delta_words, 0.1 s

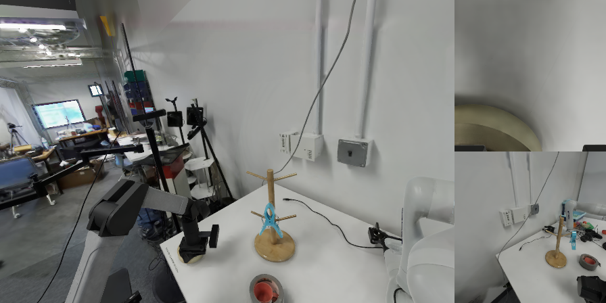R -248 619 542, -2 100 -1, -8 -2 -100, 18. Camera 641, -4 33 94, 99 13 0

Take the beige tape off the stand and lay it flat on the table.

R right 1 down 1 away 7 tipaway 2 close 18
